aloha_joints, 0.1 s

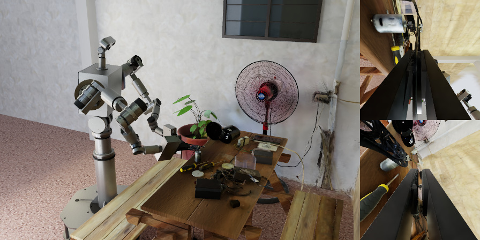R joints -34 31 -10 -115 -65 53 74, 474 -259 145, 74 65 -18, 42 -23 88, 5. L joints 41 98 -19 -67 -111 -41 -22, 434 -114 95, 67 -74 0, 0 0 100, 6. Camera 617 -1835 875, -10 93 -34, 99 11 0
[0.719, 1.704, -0.339, -1.173, -1.946, -0.720, -0.381, 0.09, -0.600, 0.539, -0.169, -2.003, -1.126, 0.926, 1.293, 0.07]

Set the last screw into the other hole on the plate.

[0.719, 1.704, -0.339, -1.173, -1.946, -0.720, -0.381, 0.01, -0.600, 0.554, -0.140, -2.007, -1.093, 0.913, 1.411, 0.04]
